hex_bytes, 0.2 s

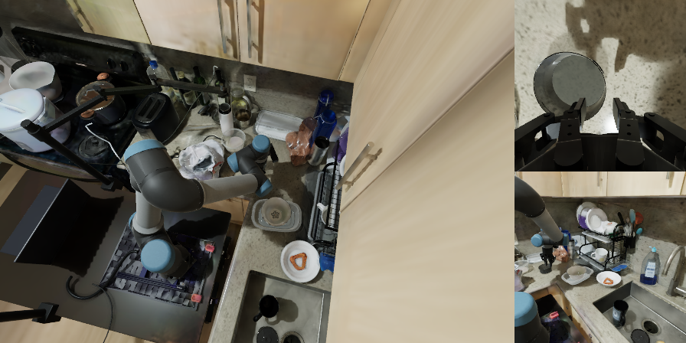R 13 1117 589, -4 99 12, 34 13 -93, 32. Camera 1198, 1 89 45, 100 -1 0

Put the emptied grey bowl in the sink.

83B81C8498008008009F0
